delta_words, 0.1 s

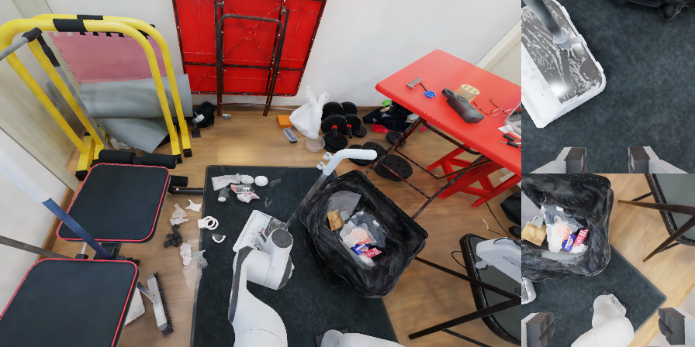R 702 509 96, 0 100 0, 77 0 -64, 78. L 164 932 220, 2 100 -2, 56 -3 -83, 30. Camera 1203, 11 80 59, 99 -13 0

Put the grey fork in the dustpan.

R right 0 tipaway 0 L left 77 down 26 away 27 cw 2 tipright 2 open 1
